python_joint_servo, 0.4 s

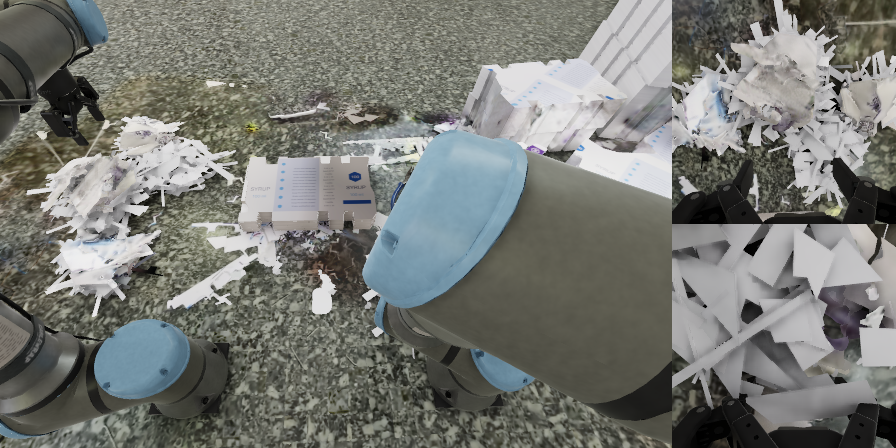R joints 58 -105 156 -142 -91 -138, 268 -304 7, 0 0 -100, 96 28 0, 88. L joints 105 -78 89 -100 -91 -74, 514 564 242, 0 0 -100, 100 -2 0, 88. Camera -117 -14 744, 57 -1 -82, -2 -100 0
right.servo_j([1.019, -1.835, 2.731, -2.470, -1.595, -2.416])
right.gripper.move(0.088)
left.servo_j([1.835, -1.364, 1.558, -1.743, -1.592, -1.284])
left.gripper.move(0.088)

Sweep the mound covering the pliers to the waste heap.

right.servo_j([1.075, -1.906, 2.762, -2.428, -1.597, -2.281])
left.servo_j([1.878, -1.382, 1.559, -1.722, -1.590, -1.175])
